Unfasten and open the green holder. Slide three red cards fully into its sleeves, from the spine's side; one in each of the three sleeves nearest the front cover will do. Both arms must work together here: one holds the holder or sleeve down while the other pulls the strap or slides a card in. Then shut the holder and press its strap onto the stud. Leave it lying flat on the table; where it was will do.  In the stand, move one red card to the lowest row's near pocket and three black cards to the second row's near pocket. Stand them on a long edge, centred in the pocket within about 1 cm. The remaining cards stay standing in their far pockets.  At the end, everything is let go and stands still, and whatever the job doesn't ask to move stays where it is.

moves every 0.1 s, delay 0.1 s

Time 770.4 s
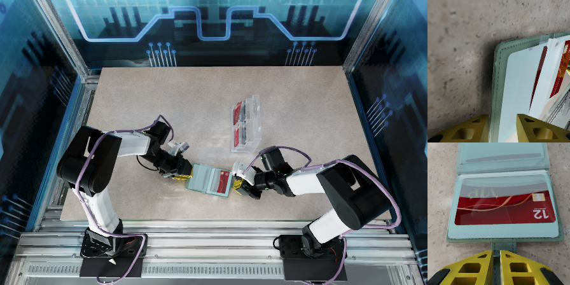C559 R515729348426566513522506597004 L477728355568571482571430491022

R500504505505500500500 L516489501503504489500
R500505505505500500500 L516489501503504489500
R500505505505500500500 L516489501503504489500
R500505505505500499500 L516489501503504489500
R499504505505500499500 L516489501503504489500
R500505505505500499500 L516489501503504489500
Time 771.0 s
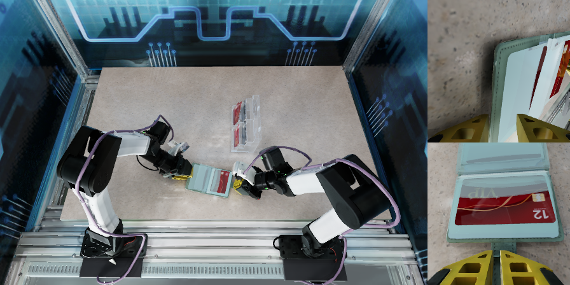C559 R515729348426566513522506597004 L477728355568571482571430491022

R500505503504500499500 L511491501502503492500
R501505502503500499500 L505493501501502495500
R502505500501500498500 L501493501501501497500
R502505499500500498500 L496494502501500499500
R502506499 L496490503502502497500
R502506499 L496485504503503495500
R502506499 L500483505504504493500
R503506499 L504480508506504491500
R503506499 L511481507506504490500
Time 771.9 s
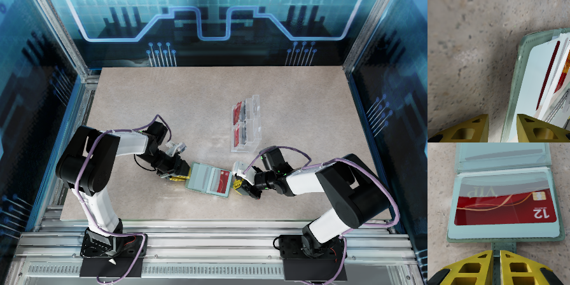C559 R514729348426566512522506597004 L474728354567571480571431492022

R503506499 L516481508505503489500
R503506499 L517481508505503489500
R503506499 L519483508505502489500
R503506499 L520485508505502489500
R503506499 L520485508505502490500
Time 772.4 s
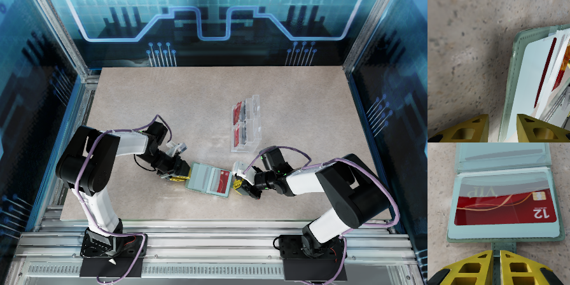C559 R514729348426566512522506597004 L475727354568570480570429491022

R503506499 L518488508504501490500
R502506499 L517491507504501491500
R503506499 L516491506504501491500
R503506499 L514491505503502491500
R503506499 L512491504502502492500
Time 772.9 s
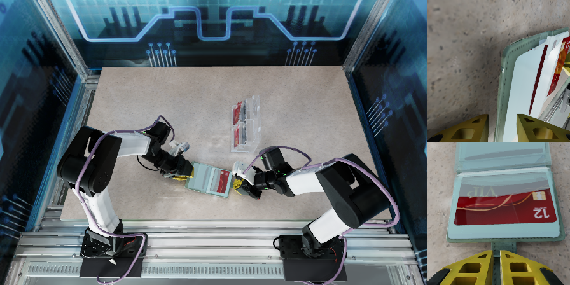C559 R514729348426566512522507597004 L477727355569570481569429489022

R503506499 L512490504502502492500
R503506499 L512490504502502492500
R503506499 L512490504502502492500
R503506499 L512490504502502492500
R503506499 L512490504502502492500
R503506499 L508493503502501494500
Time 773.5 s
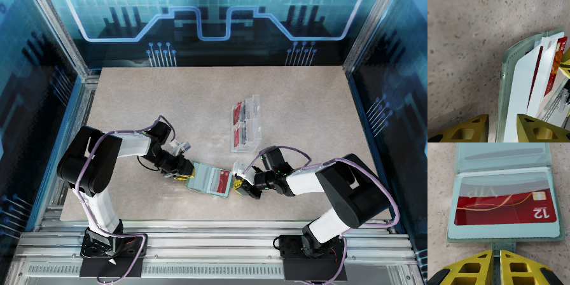C559 R514729348426566512522507597004 L479726355571568481567426488022

R503506499 L503497504
R503506499 L499500503
R503506499 L498501502
R503506499 L497502501
R503506499 L498502501
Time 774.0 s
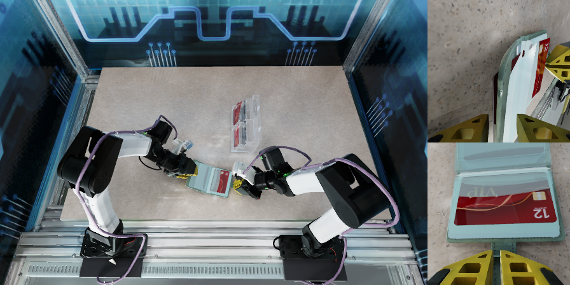C559 R514729348426566512522507597004 L481724355574564481563423486022

R503506499 L498501501
R503506499 L498502500
R503506499 L498501500
R503506499 L499501500
R503506499 L498502500
R503506499 L499501500
R503506499 L499501501
R503506499
R503506499 L499501501
R503506499
R503506499
R503506499
R503506499
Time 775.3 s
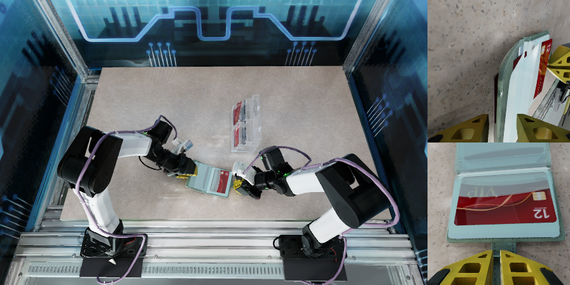C559 R514729348426566512522507597004 L481725356574565482564424486022

R503506499 L497502501500500501500
R503506499 L494504502500500502500
R503506499 L490505502500500503500
R503506499 L487507501500501503500
R503506499 L485507500
R503506499 L485506499
R503506499 L485504498
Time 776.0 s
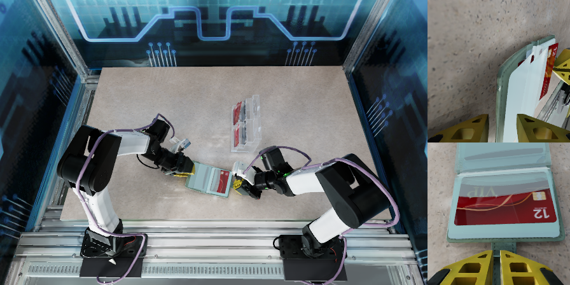C559 R514729348426566512522507597004 L478726358572567483565426486022

R503506499 L486502498
R503506499 L489497497
R503506499 L493493496
R503506499 L498492494
R503506499 L502491493499501498500
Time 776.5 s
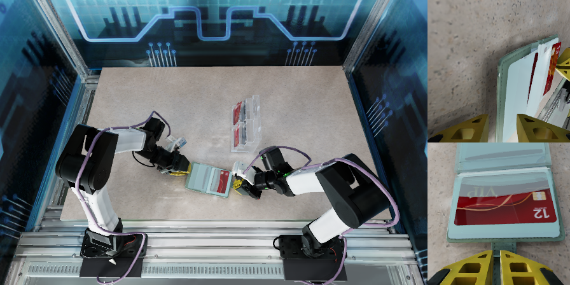C559 R514729348426566512522507597004 L475725359572567483566426486022

R503506499 L502492494
R503506499 L501492495
R503506499 L501492495
R503506499 L501492495
R503506499 L501492495
R503506499 L501492495
R503506499 L501493495
R503506499 L500495494
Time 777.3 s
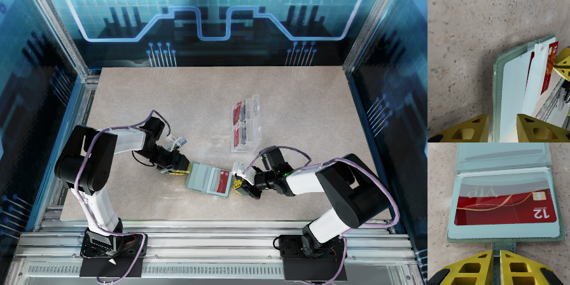C559 R514729348426566512522507597004 L475724359572567483566426485022

R503506499 L500498494
R503506499 L500501494
R503506499 L500501495
R503506499 L500501497
R503506499
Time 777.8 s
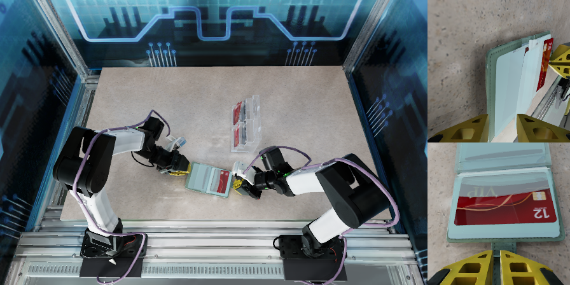C559 R514729348426566512522507597004 L475723357573566482565425486022

R503506499
R503506499
R503506499 L504502499
R503506499 L508503498
R503506499 L511504498500500499500
R503506499 L514503501
R503506499 L514502504
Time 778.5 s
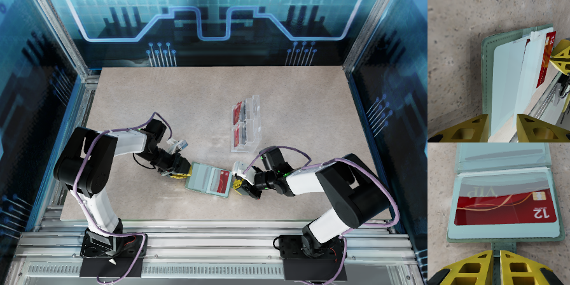C559 R514729348426566512522507597004 L476723355572566480565425488022

R503506499 L515503505502499498500
R503506499 L514503505
R503506499 L513503505
R503506499 L510503505
R503506499 L510504505
